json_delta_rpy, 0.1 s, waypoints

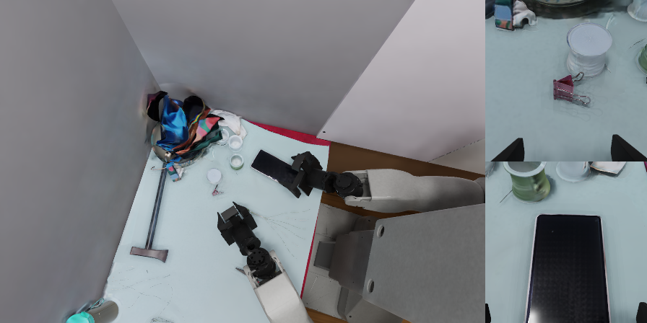R 352 -198 76, 76 -16 -63, -20 -98 0, 89. L 500 -18 75, 65 -54 -54, -64 -77 1, 55. Camera 428 52 966, 8 -25 -96, -95 -30 0

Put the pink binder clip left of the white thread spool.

{"right": {"position": {"x": 2.3, "y": -0.5, "z": 2.5}, "rotation": {"roll": -0.3, "pitch": -0.2, "yaw": -0.3}, "grip": 1.00}, "left": {"position": {"x": 12.8, "y": -11.1, "z": -10.9}, "rotation": {"roll": 0.1, "pitch": 0.0, "yaw": -0.3}, "grip": 0.62}}
